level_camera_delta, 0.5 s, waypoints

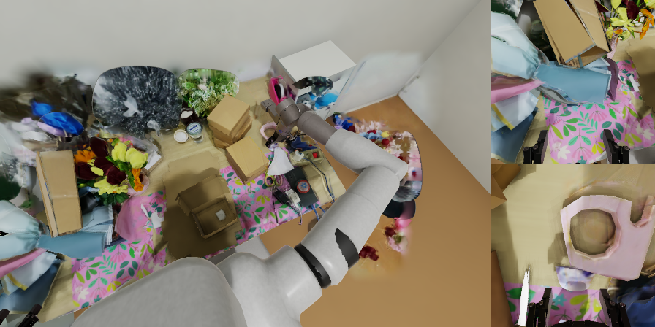R 132 811 476, -6 99 13, 90 0 44, 61. L -552 605 -121, -10 58 81, 99 -3 14, 70. Camera 861, 0 91 42, 100 0 0

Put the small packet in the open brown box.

R502521499496500498500
